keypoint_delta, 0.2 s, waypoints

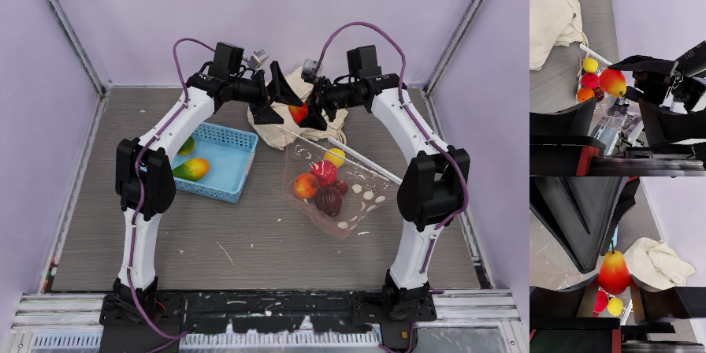R 105 718 627, -84 49 23, 22 -8 97, 58. L 61 691 614, 89 42 19, 45 -88 -14, 88. Camera 943, 0 86 52, 100 0 0

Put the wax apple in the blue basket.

R500500500504498518496501482 L519505501499524511473520506
